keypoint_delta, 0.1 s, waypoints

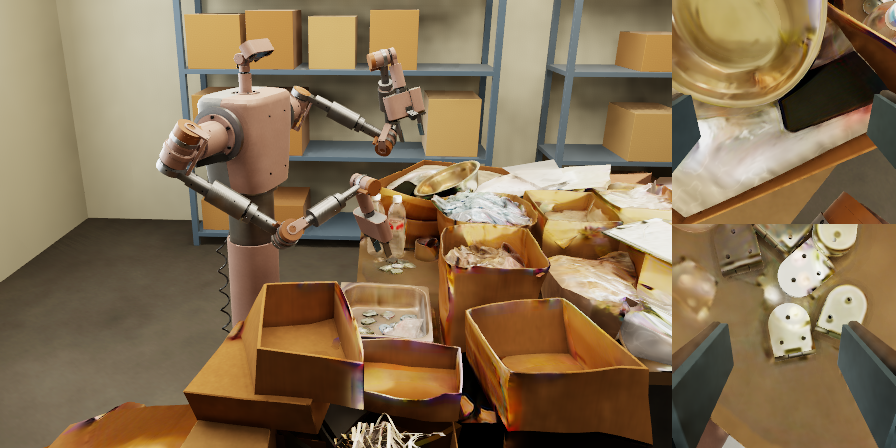R 161 796 1912, 32 92 24, 58 1 -81, 49. L 275 448 2166, 27 96 -8, -87 21 -44, 78. Camera 868, 0 34 94, 100 0 0

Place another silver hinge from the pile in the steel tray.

R500530500503500496497500504 L500500500
